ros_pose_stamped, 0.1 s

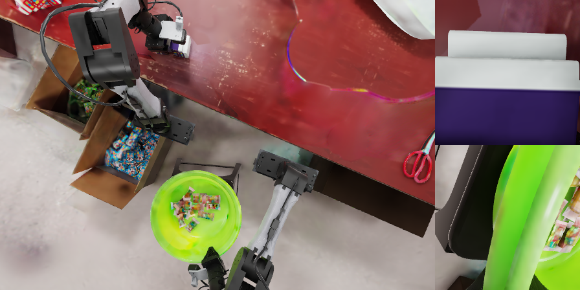R -405 -101 -142, 34 31 -89, 64 62 46, 15. L 268 295 32, 7 -35 -94, -98 -21 1, 60. Camera -13 -4 865, 2 3 -100, 36 -93 -2
right_pose: {position: {x: -0.4051, y: -0.1009, z: -0.1423}, orientation: {x: 0.381, y: 0.894, z: 0.214, w: 0.099}}
right_gripper: {position: 0.0146}
left_pose: {position: {x: 0.2684, y: 0.2955, z: 0.0321}, orientation: {x: 0.765, y: -0.618, z: 0.138, w: 0.115}}
left_gripper: {position: 0.0605}

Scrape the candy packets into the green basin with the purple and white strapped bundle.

right_pose: {position: {x: -0.4107, y: -0.1041, z: -0.1519}, orientation: {x: 0.377, y: 0.898, z: 0.207, w: 0.094}}
right_gripper: {position: 0.0000}
left_pose: {position: {x: 0.2684, y: 0.2955, z: 0.0322}, orientation: {x: 0.765, y: -0.618, z: 0.138, w: 0.115}}
left_gripper: {position: 0.0499}
